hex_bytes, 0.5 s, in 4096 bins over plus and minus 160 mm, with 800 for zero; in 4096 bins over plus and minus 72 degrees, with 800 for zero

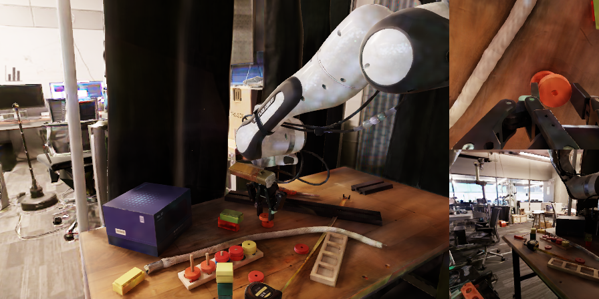R 114 426 829, -1 100 0, -70 -1 71, 35. Camera 461, -1 25 97, 100 3 0

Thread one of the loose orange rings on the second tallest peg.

CF27636417FB7FA77BFF2
